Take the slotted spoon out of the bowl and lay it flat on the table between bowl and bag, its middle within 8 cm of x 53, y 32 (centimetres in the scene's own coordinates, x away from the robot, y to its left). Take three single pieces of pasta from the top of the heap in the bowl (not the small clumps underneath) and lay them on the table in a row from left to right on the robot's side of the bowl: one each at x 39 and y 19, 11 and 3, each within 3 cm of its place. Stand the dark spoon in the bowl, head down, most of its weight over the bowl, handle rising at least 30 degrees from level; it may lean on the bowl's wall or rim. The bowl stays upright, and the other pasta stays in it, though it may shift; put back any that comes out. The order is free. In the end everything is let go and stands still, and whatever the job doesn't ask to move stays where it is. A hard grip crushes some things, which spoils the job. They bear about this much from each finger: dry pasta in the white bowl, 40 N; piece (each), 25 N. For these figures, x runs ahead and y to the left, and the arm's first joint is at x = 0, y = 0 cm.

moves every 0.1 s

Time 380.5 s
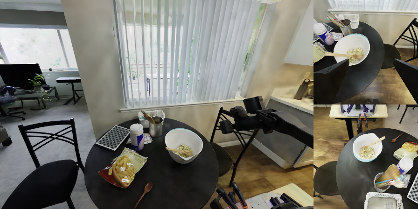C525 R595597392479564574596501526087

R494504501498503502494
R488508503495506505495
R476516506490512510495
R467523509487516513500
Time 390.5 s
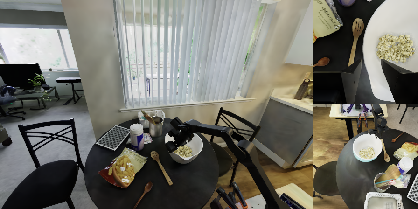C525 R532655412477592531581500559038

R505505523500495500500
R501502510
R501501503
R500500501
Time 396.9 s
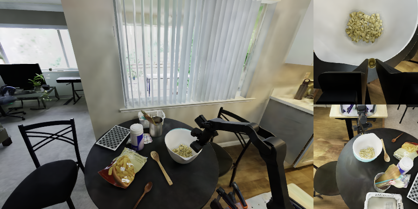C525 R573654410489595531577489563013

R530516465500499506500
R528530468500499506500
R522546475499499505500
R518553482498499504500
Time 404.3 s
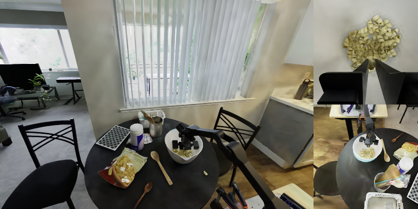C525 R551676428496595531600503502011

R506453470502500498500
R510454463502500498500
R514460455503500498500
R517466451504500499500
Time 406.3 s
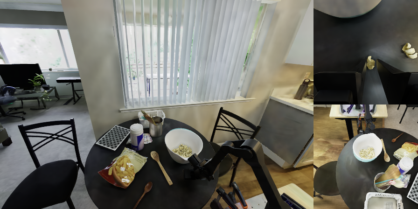C525 R566698392498587549600501503026

R499499500500500500509
hold
hold
hold
R501496499
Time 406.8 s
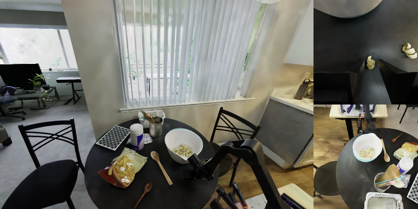C525 R566698392498587549600501504027

R501492498
R501481496501499500500
R502471495501498500500
R504458495501495500500
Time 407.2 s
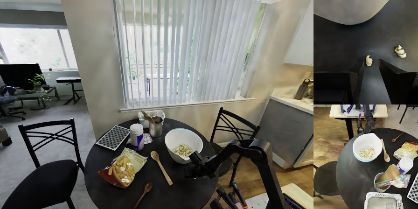C525 R567689391497587550600501505027

R505451496501494499500
R503446501500492499500
R502443505498491498500
R498446514497490498500
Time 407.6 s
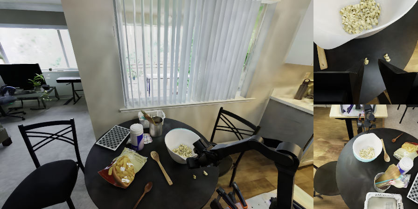C525 R567668392493588548599499516027

R496451520496490497500
R491465530495489497509
R487476536494489497509
R484496541494490497500
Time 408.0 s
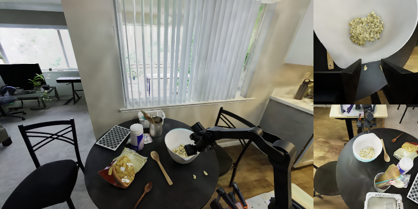C525 R563655405490591540595498531037

R483508545494491498500
R483523545495491498500
R484531544495491499500
R486535538496493500500
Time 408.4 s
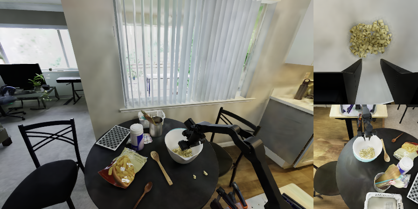C525 R557666422487594531591498542036

R488534533497494500500
R491527522498496500500
R494517514498497501500
R497508506
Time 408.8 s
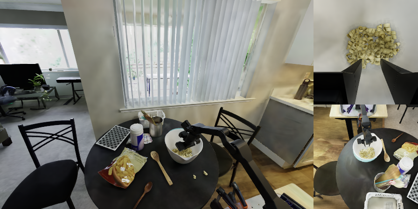C525 R554675430485595528589500546036

R499503502
hold
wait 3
R498505503501506500491
R496511506501512501491
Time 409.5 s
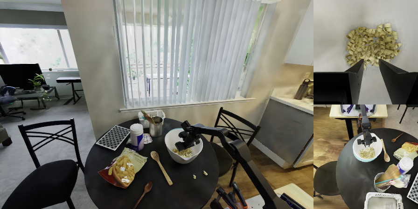C525 R553677431486595528590501543026

R494522512502522502500
R495529516502528504500
R497532517502526504500
R498531515502520503500
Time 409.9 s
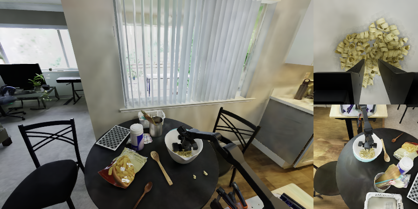C525 R552689436493594534599503510026

R499523510501510501500
R500517507501504500500
R499510503
R500506502
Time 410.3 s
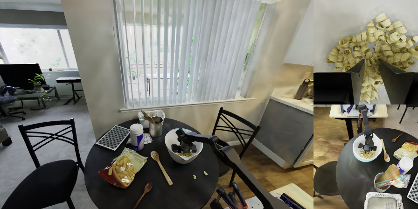C525 R552695439495593536600504504026

R500504500499500500485
R500502500499500500485
R500502500500500500494
hold
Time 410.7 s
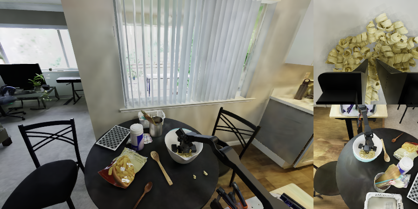C525 R551695439495593536600504504013

R501499499
R501497498
R500490496
R500484495
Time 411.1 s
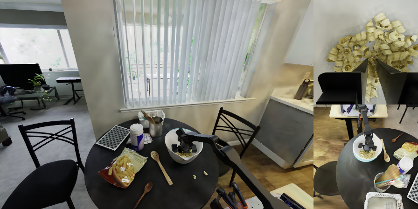C525 R552693438495593535600503504013

R500479494
R501477493
R500482494
R500487496
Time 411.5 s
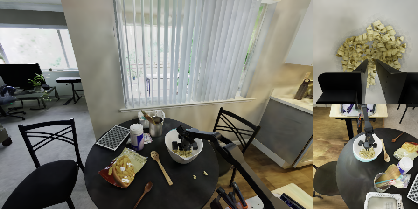C525 R552685436495593536600503505013

R500493498
R501497500
hold
hold
R499492498
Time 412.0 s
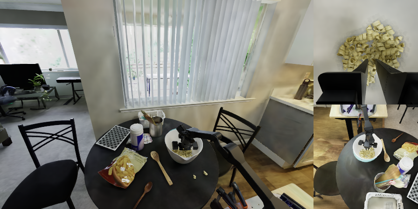C525 R552684435495593535600503505013

R499484495500500501500
R497470488
R496461481499499501500
R494456470500498500500
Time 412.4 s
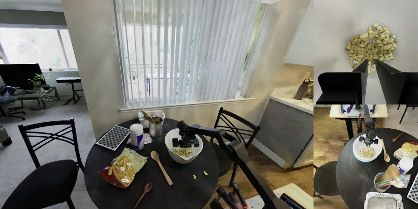C525 R551672430494594535600504505013

R493456463502497499500
R492462455504497499500
R491467452505498499500
R492477447505498499500
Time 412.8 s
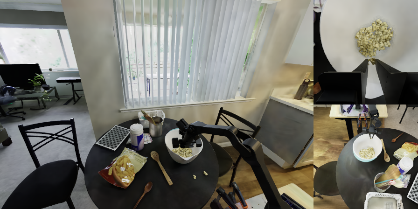C525 R547657412494592540600502510013

R491483445505498499500
R493498445505497499500
R494507447505497499500
R497525455504497500500
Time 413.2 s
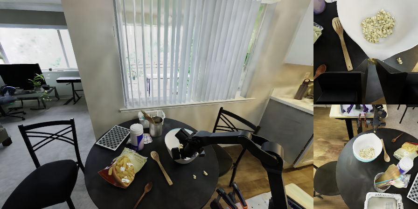C525 R545656391494589546599500514013

R499535464504497500500
R501548478503497500500
R502554488503497500500
R504558499501497500500
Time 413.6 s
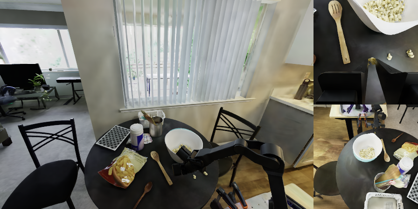C525 R546675383492587549598499518013

R504557505500497500500
R502549509
R502541509499498501500
R500529507
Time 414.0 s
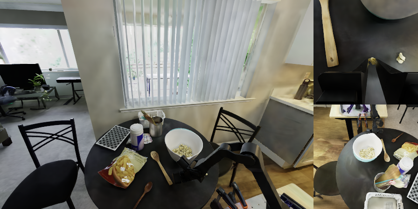C525 R547694385490587548598500521013

R500520505
R499511503
R499507502
R499503501500500500516
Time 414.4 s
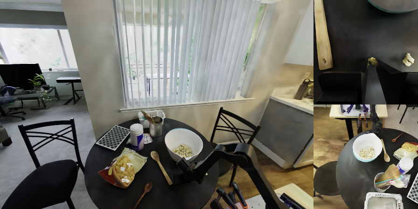C525 R547698386489587548598500522016

R500501500500500500516
R500499500500500500509
hold
hold
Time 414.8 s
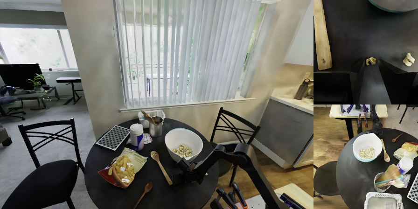C525 R547699386489587547598500522027

hold
R500495500
R500492499
R493488495500498500500
R487486491500496500500
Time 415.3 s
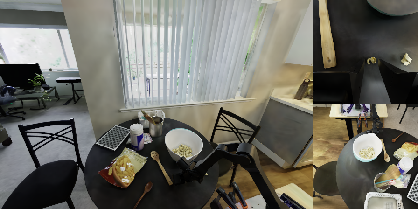C525 R545695385488587547597500523027

R472487485500491500508
R460489481500487500508
R450493478500484499511
R447496477499482499506
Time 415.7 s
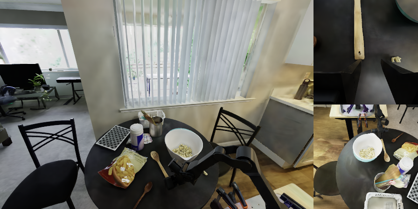C525 R529692378481587544591500540041

R446497477499482499511
R445496477499482499506
R444496477499482499511
R445496477499481499506
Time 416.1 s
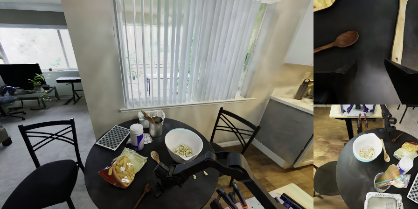C525 R507691368471588537578499562054

R446496478499481499511
R445496478499482499506
R449496480499483499500
R454497480499484499500
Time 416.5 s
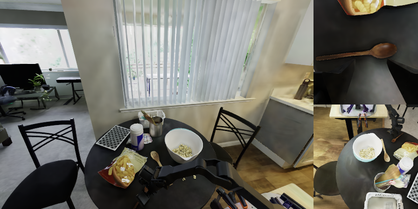C525 R488690361465589528563500578062

R467497486499489500500
R478498490500493500500
R490500496500497500500
R497501499
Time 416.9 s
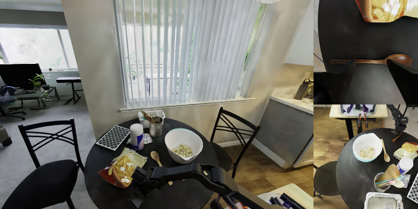C525 R478690357463590523554500584062

hold
hold
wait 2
R498505501
R495510504
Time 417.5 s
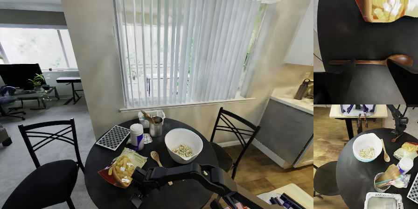C525 R478691357463590523553500584062

R492516506
R491520506500499500500
R494518504
R499515502
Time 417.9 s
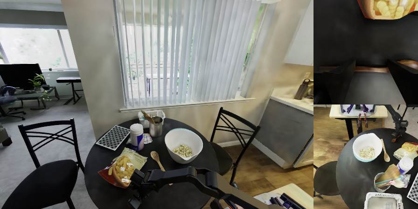C525 R475698359462590523553501585062

R512510497499500498500
R523505493
R531504490498500496500
R532503490497500496500
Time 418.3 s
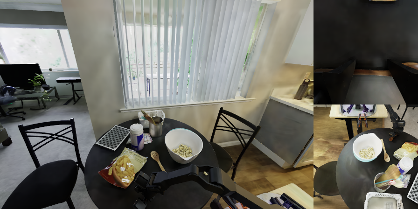C525 R485700356466592521553500585062

R531500492497500495500
R531500492496500494500
R521490494498498496500
R511482497499496497500
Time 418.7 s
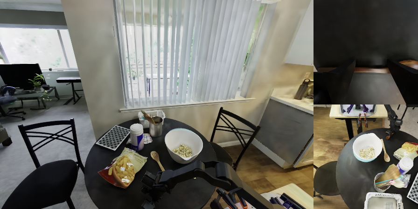C525 R494699353471594517552500585062

R504483496501482497492
R502487494503470497492
R503494492504460496492
R503497491504457495500
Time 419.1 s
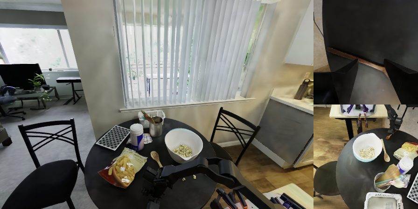C525 R496693351471595507511496599047

R502496491504455495491
R501495492504455495500
R502497492505456495492
R503497492505456495500
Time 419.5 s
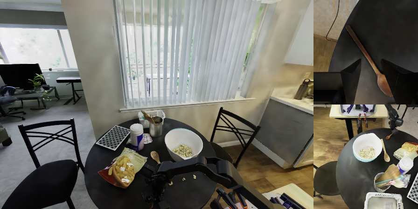C525 R496691348477597494450494587035

R502497491504455495491
R503497491504455495500
R502497492503464496500
R501498495502474497500
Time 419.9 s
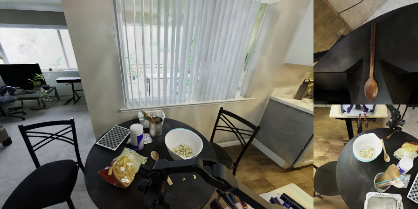C525 R497690345487598487413495550031

R501500498501488498500
R501500500501496500500
hold
hold
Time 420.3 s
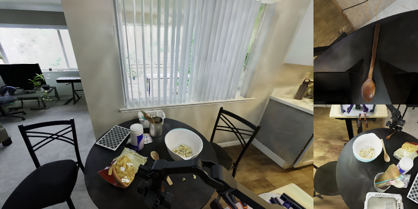C525 R498691344489598486408496540028

hold
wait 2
R498504501501503499500
R497509501502505498500
R494516502504508497500
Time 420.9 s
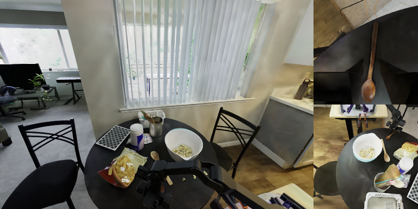C525 R497693345490599489410496544028

R493520503506510497500
R495519502504508498500
R497515501502504499500
R498510501
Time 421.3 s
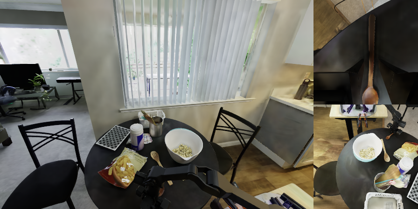C525 R495699345492600495414496551028

R499507500
R499504500500500500473
R500502500500500500473
R500501500500500500486
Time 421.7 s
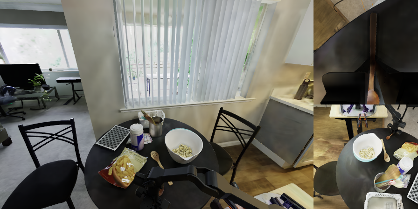C525 R495701345492600495414496551007

R501501499500500500494
R501496500500500500494
R503492501500500500494
R504484504
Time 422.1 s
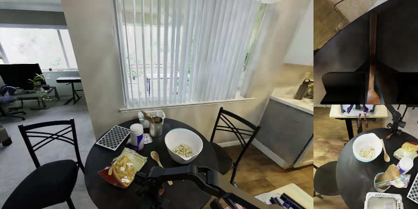C525 R496699345492600495415496552007

R505477505
R504480506
R504486504
R502493502
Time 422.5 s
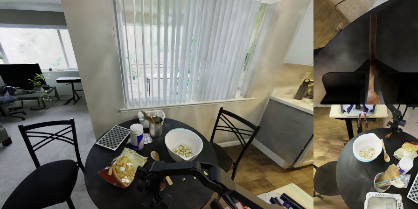C525 R497692347492600495415496552007

R500497501
hold
hold
hold
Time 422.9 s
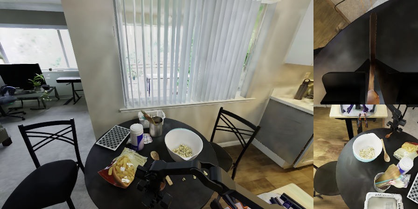C525 R497691347492600495415496552007

hold
R502494505500502500494
R504488509501505501494
R508475520502511502494
R512466528503516503494
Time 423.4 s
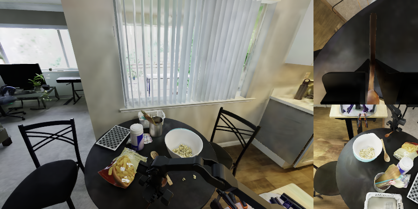C525 R499685352490599498420493560007

R515459535504519503494
R516456538505521504494
R517455541504522505494
R517456542504523505494
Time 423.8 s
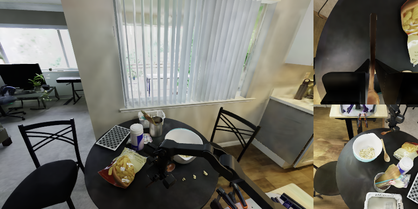C525 R504667368485599508441485580007

R519460545503523507494
R520463546503522508494
R521471550502522510494
R521475552501522513494
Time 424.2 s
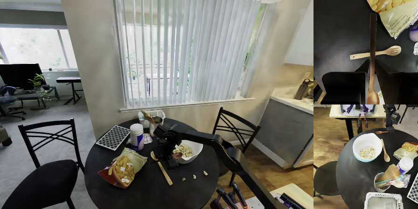C525 R511655385479596517466477591007

R522482555500522516494
R522488556500521518494
R522497557500521520494
R522502558500521521494
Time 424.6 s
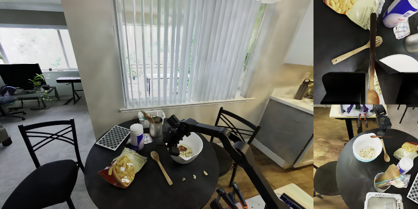C525 R520650411461588527507473596007

R521507557500521523494
R521511557500521525494
R520516557501521526494
R519518557501521526494
